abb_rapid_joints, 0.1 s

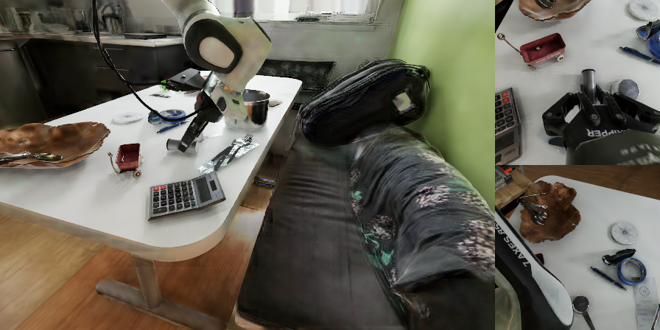R joints -1 55 -10 -80 36 107 28, 614 7 23, -31 48 -82, 84 55 0, 32. Camera 265 -509 318, 66 55 -51, 65 -76 3
MoveAbsJ [-1.0,55.3,-10.1,-80.4,35.9,107.1,27.7], vmax, fine, tool0;
g_MoveTo 31.7;

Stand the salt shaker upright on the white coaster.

MoveAbsJ [0.3,52.6,-10.6,-82.8,35.0,107.7,28.5], vmax, fine, tool0;
g_MoveTo 0.4;
